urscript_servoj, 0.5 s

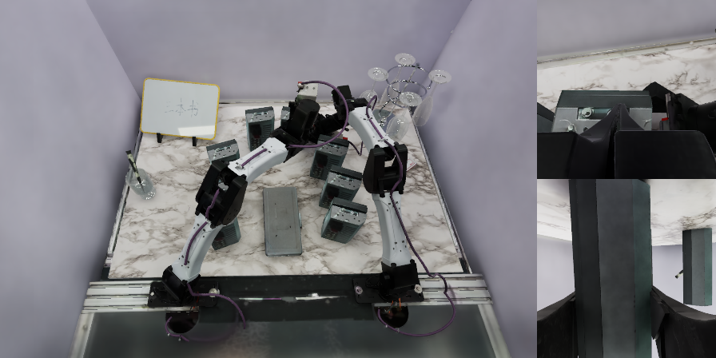R joints 10 150 138 -59 -40 119, 547 -73 92, 13 68 -72, -98 20 1, 59. L joints -41 134 115 2 -32 -10, 549 -68 186, 96 -15 -25, -15 -99 0, 0. Camera -146 61 940, 50 -1 -87, -2 -100 1
servoj([0.1674, 2.6205, 2.4123, -1.0255, -0.7045, 2.0742]) # right
rq_move(88) # right
servoj([-0.7236, 2.3446, 2.0130, 0.0322, -0.5534, -0.1748]) # left
rq_move(255) # left

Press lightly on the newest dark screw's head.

servoj([0.1680, 2.6299, 2.4256, -1.0382, -0.7009, 2.0763]) # right
rq_move(43) # right
servoj([-0.7237, 2.3507, 2.0763, -0.0361, -0.5539, -0.1735]) # left
